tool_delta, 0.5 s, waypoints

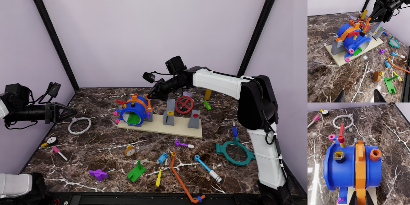R -30 446 579, -81 57 16, 19 -1 98, 9. L -337 414 442, 83 37 41, 54 -42 -73, 38. Camera 634, -1 65 76, 100 2 0

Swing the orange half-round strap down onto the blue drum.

R506500496501499500491 L500500500500500500501
